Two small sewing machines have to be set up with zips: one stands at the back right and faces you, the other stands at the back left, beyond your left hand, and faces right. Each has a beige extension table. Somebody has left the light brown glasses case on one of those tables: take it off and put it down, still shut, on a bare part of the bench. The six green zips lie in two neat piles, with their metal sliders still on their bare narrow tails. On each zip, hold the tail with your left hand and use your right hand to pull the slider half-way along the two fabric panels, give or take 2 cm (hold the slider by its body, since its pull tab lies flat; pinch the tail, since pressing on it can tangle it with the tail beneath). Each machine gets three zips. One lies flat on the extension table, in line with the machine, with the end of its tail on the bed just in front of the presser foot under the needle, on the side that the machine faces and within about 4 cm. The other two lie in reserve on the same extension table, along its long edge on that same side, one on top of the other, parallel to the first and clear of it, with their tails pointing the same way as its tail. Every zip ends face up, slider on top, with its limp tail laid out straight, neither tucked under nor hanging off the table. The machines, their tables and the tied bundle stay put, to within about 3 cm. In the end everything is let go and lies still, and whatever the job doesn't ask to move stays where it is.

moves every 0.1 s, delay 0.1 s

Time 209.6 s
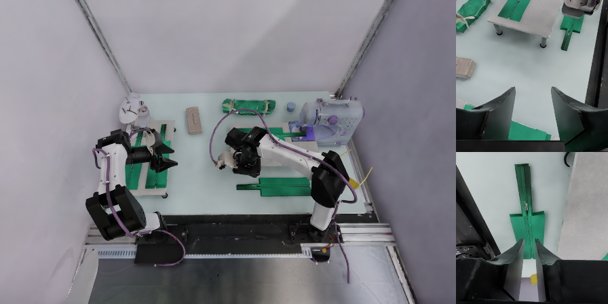C559 R522715348492600501505500600016 L447690357588535532535499406054

R501535498498496497500
R500531499498497498500
R502533497497497497500
R504532495497497496500
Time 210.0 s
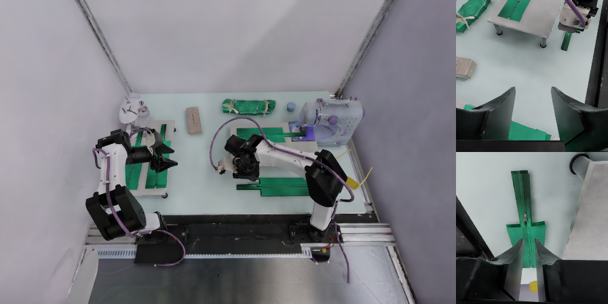C559 R522724348492600502504498600016 L447690357588535532535499406054

R504528495497497496500
R504524495497497496500
R504521495496497496500
R505521495496498495500
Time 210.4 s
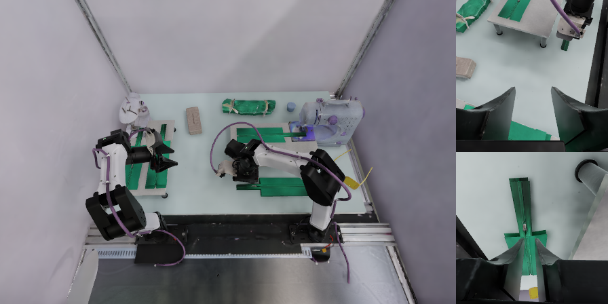C559 R521730348492600502504498600016 L447690357588535532535499406054

R507520494496498495500
R508520493496498495500
R508519493496498495500
R508516493496498495500
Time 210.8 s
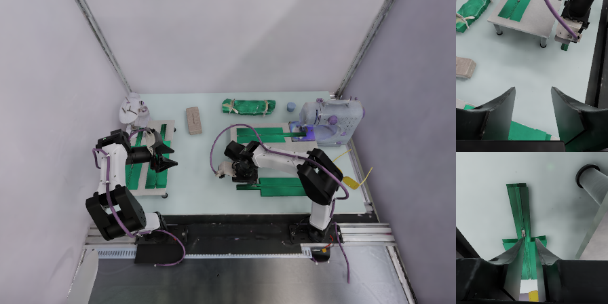C559 R521733348492600503504497600016 L447690357588535532535499406054

R508514493495498495500
R508512492495498495500
R509512492495498494500
R509511492495498494500
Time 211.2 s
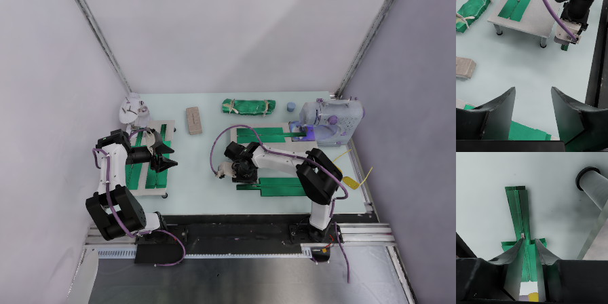C559 R521734348491600503504497600016 L447690357588535532535499406054

R509511492495498494500
R509509492495498495500
R508505493496498496500
R506502495498498497500
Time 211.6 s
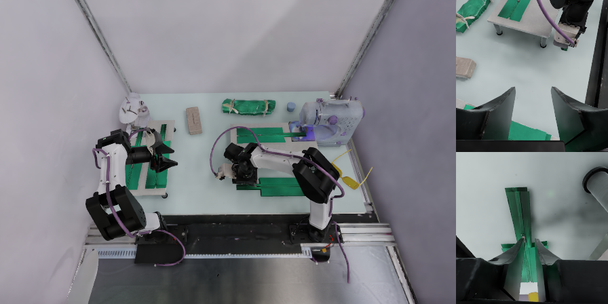C559 R522736348494600501503499600016 L447690357588535532535499406054

R503500497
R502500498
hold
hold
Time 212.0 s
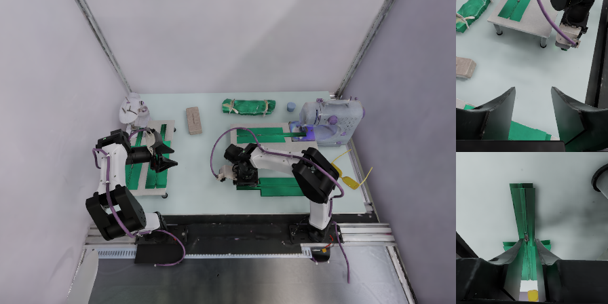C559 R523736347496600499501501600016 L447690357588535532535499406054

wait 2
R502498499
R504496498
R505497497
R505498498
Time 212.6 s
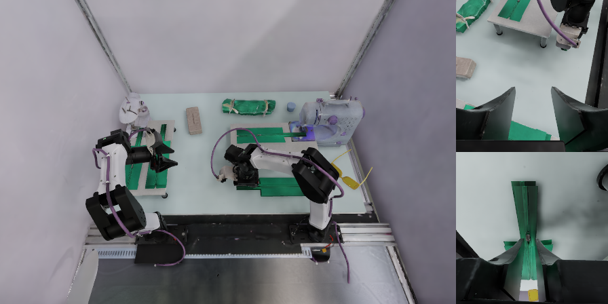C559 R524737346497600498501502600016 L447690357588535532535499406054

R503497499
R500495501502500503500
R497492504503500504500
R496491504503500505500
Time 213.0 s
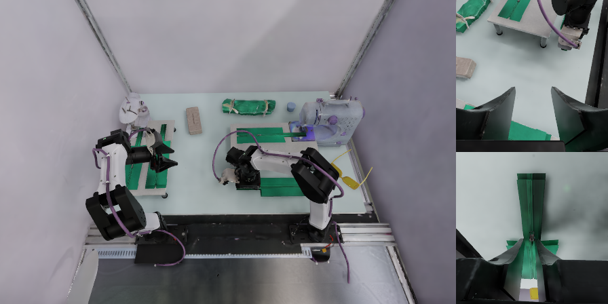C559 R526739344500600496501504600016 L447690357588535532535499406054

R497491504503500504500
R497491504503500504500
R496492505503501504500
R496494505502501503500
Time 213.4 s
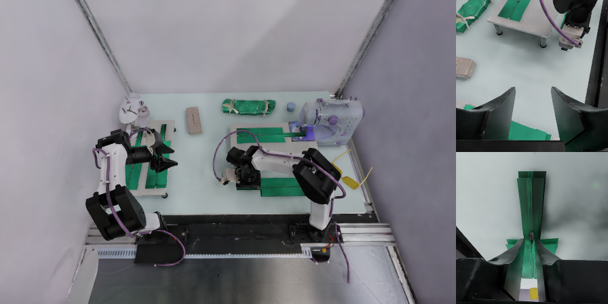C559 R526738344498600497501503600016 L447690357588535532535499406054

R497497503
R498500502
R498500501
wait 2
R498502502
R497505502
R497506502
